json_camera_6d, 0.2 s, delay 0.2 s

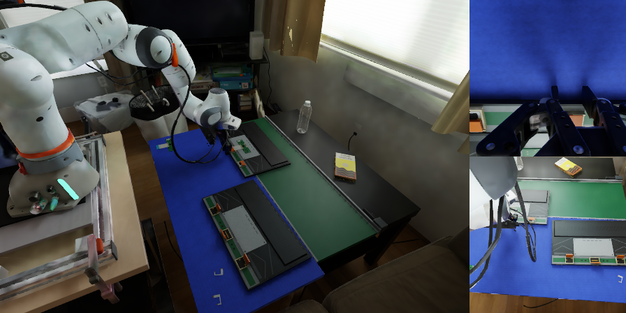R -46 -29 1281, 7 72 69, -40 -61 68, 34. Camera 856, 0 -75 -66
{"arm": {"position": [-0.046, -0.029, 1.281], "rotation": [-0.916, 0.320, -0.243, -0.396, -0.613, 0.684], "gripper": 0.034}}

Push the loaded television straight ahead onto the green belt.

{"arm": {"position": [-0.011, -0.043, 1.290], "rotation": [-0.908, 0.355, -0.223, -0.404, -0.599, 0.691], "gripper": 0.033}}
